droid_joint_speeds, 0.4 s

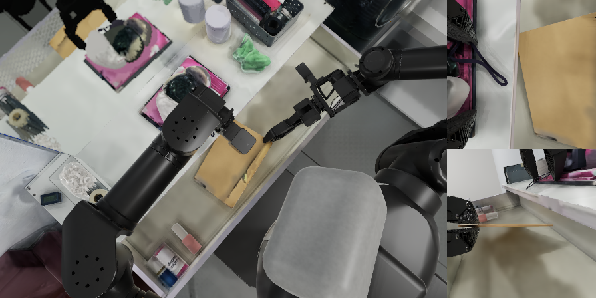R joints 78 -76 -43 -125 -138 38 10, 242 -168 -22, 26 87 -41, -27 -34 -90, 4. L joints 85 166 81 -98 -12 0 -82, 415 -74 2, 17 1 -98, -4 100 0, 92. Camera 227 43 792, 11 -13 -99, -75 -66 0

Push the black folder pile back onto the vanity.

[-0.02, -0.20, 0.04, -0.01, 0.00, -0.19, -0.16, 1.00, 0.00, 0.00, 0.00, 0.00, 0.00, 0.00, 0.00, 0.00]
